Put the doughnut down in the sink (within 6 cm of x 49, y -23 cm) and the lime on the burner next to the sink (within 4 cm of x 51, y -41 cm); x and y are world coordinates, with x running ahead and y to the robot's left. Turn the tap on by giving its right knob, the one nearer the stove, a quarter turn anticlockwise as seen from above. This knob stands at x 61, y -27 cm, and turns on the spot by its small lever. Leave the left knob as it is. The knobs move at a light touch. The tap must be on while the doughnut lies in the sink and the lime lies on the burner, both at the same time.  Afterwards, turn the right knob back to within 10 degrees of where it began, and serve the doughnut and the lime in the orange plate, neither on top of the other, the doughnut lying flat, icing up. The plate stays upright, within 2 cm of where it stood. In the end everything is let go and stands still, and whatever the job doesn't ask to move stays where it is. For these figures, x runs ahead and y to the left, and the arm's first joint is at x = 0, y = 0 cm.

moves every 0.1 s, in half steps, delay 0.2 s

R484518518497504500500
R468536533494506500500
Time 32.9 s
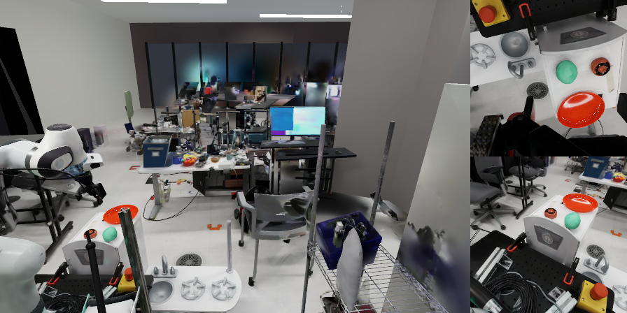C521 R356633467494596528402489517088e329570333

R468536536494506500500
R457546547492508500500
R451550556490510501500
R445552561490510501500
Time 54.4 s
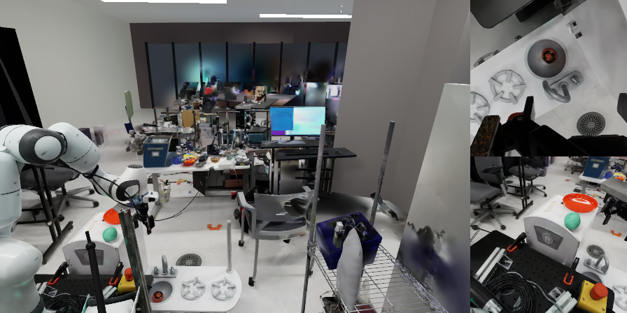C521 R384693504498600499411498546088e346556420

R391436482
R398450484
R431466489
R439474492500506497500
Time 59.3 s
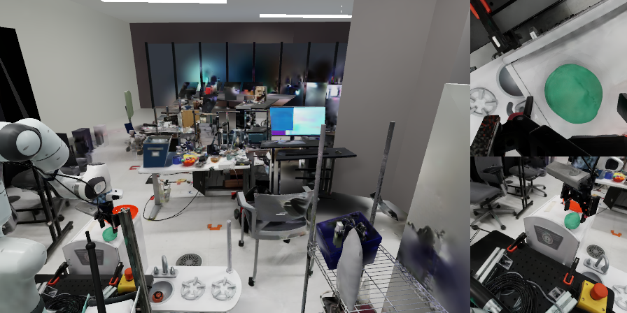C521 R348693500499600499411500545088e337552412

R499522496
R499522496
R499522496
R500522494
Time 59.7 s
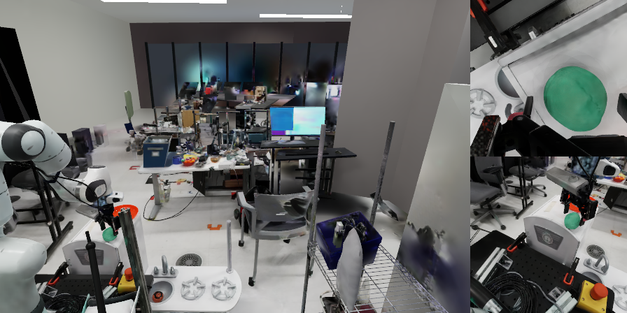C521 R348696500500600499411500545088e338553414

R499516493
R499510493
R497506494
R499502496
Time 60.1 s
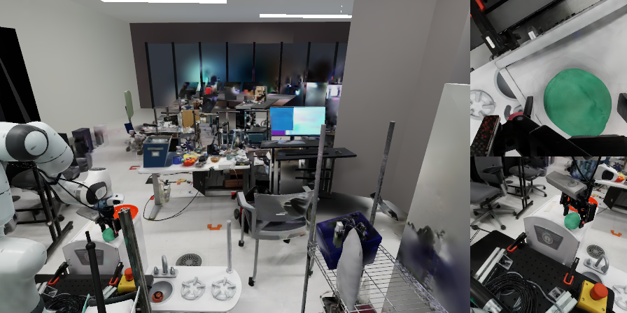C521 R348699500500600498411500545088e338554417

R499502496
R499502493503500500460
R499502493503500500460
R500500494501500499460
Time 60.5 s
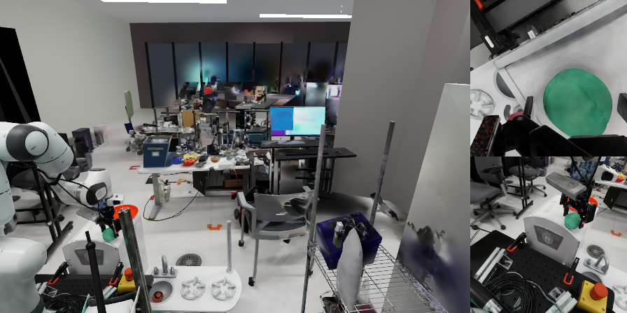C521 R348699500500600499411500545087e338554417

R499496496500500500460
R499494499500500500460
R500494500500500500460
R500496497500500500460
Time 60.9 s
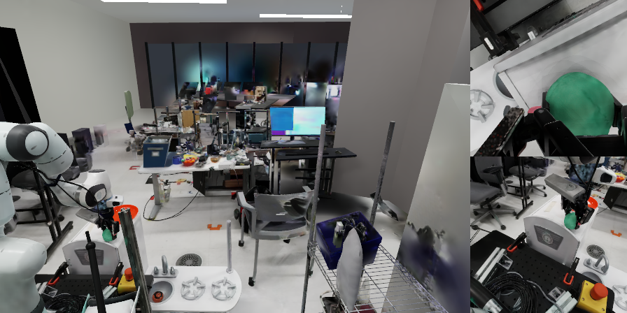C521 R348700500500600500411500545057e338554417

R500496497500500500460
R500496497500500500460
hold
hold
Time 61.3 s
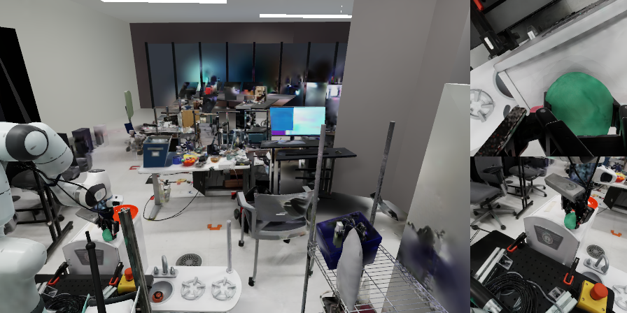C521 R348700500500600500411500545055e338554416

hold
hold
hold
hold
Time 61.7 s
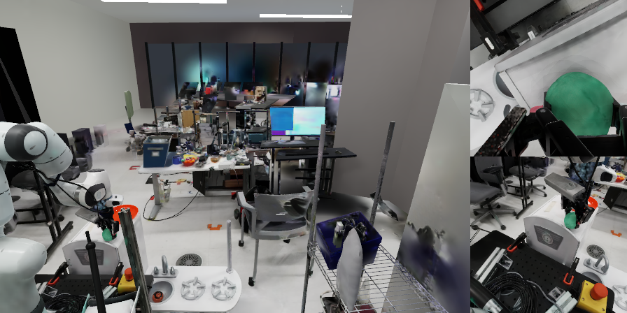C521 R348699500500600500411500545055e338553415

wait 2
R510466502
R520430503
R545420507
R566420511
R585434513
R569458511
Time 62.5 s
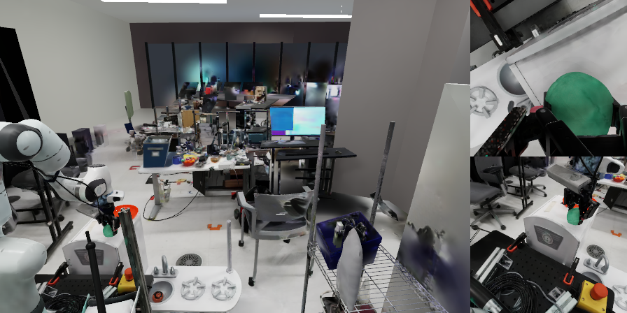C521 R351692500500600501411500546055e338552411

R575480514
R579494516
R592500520
R577504520
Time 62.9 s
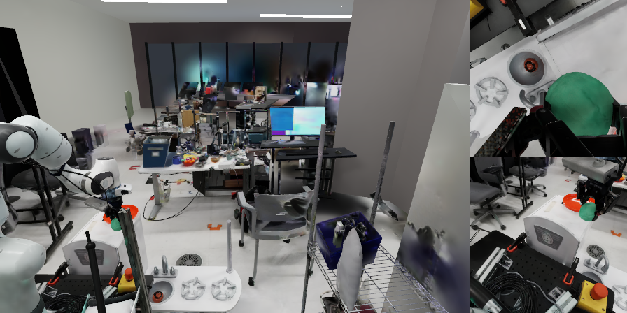C521 R362685500500600502411499546055e339551406

R582512524
R584518527
R594524529
R577522526
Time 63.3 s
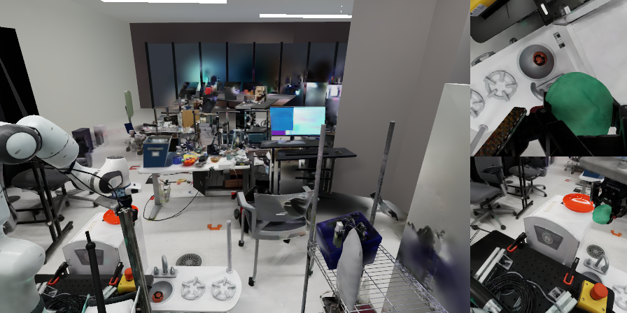C521 R373684501500600502411499546055e341551408

R579530527
R580536528
R587542530
R573538530
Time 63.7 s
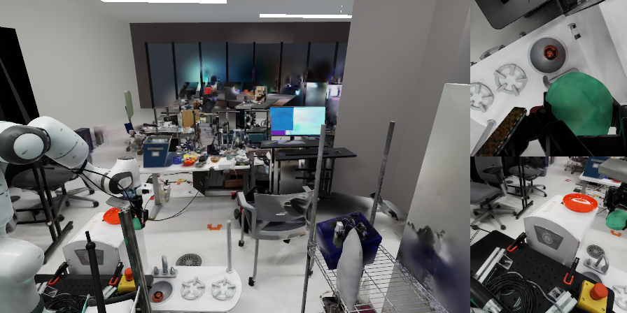C521 R385686502501600501411501546055e344553413

R573548530499504504490
R574554531500508503490
R579562533501510501490
R586572534504520499490
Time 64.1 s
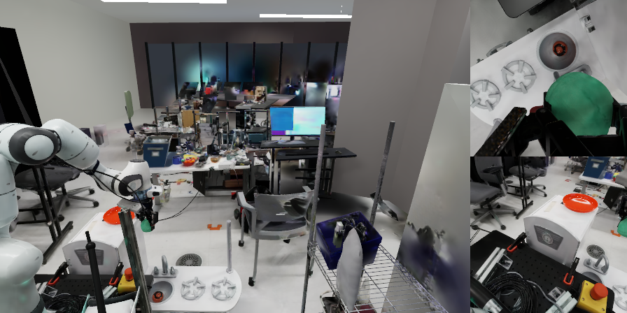C521 R396690503501600500412501547055e348556419

R586580534504530496490
R573576533504532496490
R567582532504536496490
R564586532507540496490
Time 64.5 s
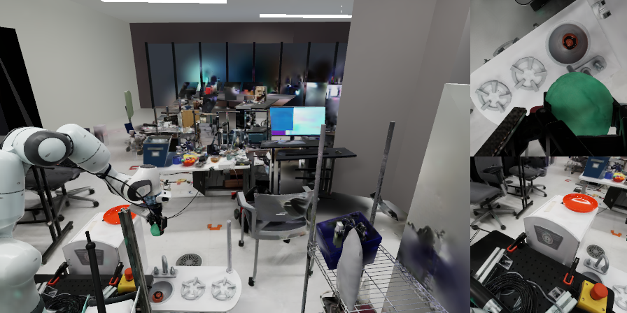C521 R407697504502600500416502555055e352560427

R560582531507538496490
R560590528506540494490
R559596527504542496490
R556598527504540496490
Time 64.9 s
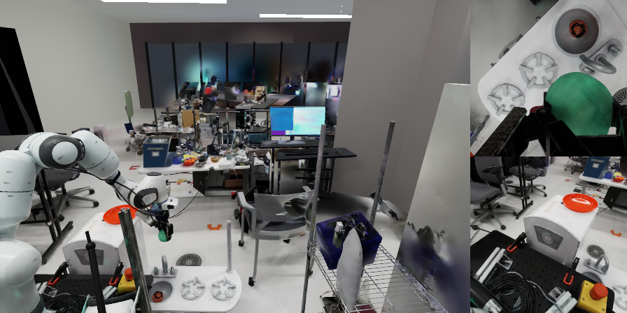C521 R415708506505600502428503570055e356567435

R553606527506540494490
R552610525506540494490
R550616524506542494490
R549618522506542494490
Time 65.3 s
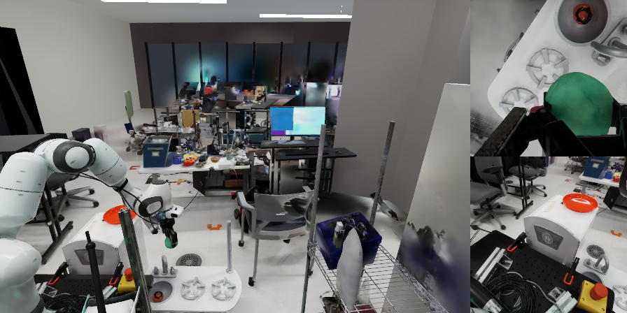C521 R421718507508600502441503580055e359574442

R549620522506542494490
R548622521506542494490
R538596519506530497490
R536596518507530496490
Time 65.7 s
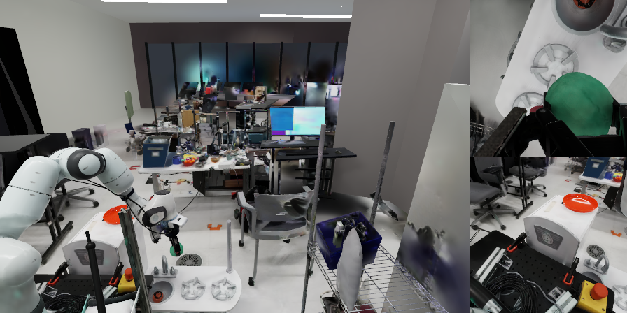C521 R426731508511599502457503590055e362584449

R536600518507534496490
R538612516507538496490
R529594513504530496490
R531602512504530496490
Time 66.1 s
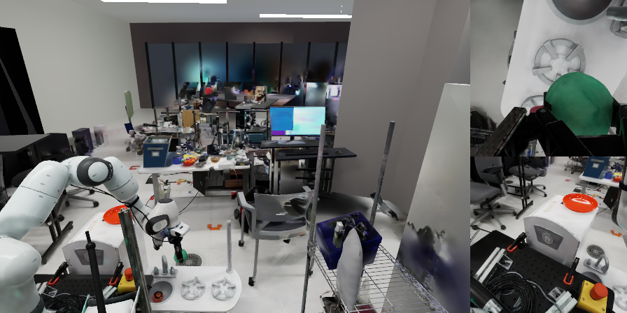C521 R431743509514599502472502596055e364595455

R531606512506534494490
R534616512506538494490
R527598510506530494490
R527604510504520496490
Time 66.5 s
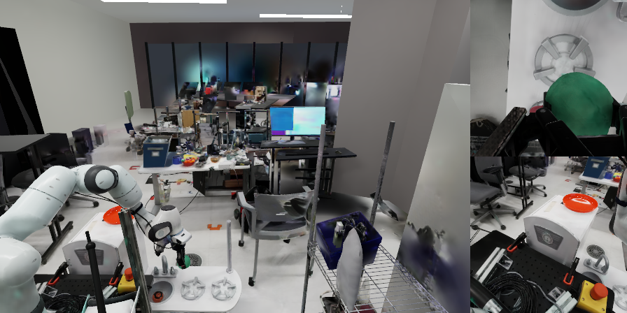C521 R434752509515599501484502599055e365604458

R525610509504512499490
R528620509504508499490
R524606508504508501490
R523606506504508501490
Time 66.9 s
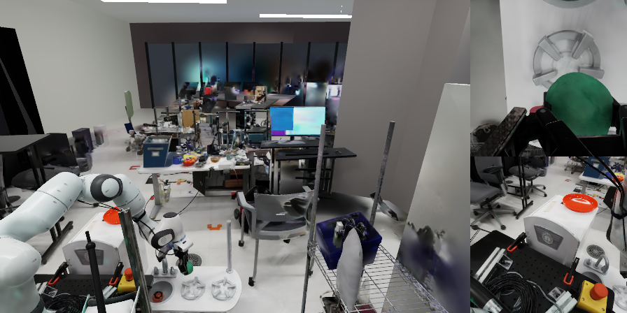C521 R437763510517598500491502600055e367614461

R518600507506508503490
R513596507506508503490
R508590506506508503490
R506582506506508503490
